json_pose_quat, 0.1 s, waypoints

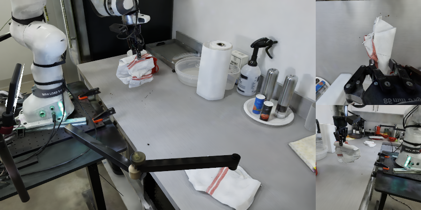R 449 109 199, 4 -15 -99, -3 99 -15, 44. Camera -96 -997 740, 43 70 -57, 86 -52 0
{"arm": {"position": [0.449, 0.109, 0.199], "rotation": [0.017, -0.016, 0.997, -0.073], "gripper": 0.044}}

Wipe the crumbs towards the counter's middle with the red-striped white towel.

{"arm": {"position": [0.441, 0.199, 0.151], "rotation": [-0.001, -0.002, 0.997, -0.075], "gripper": 0.005}}
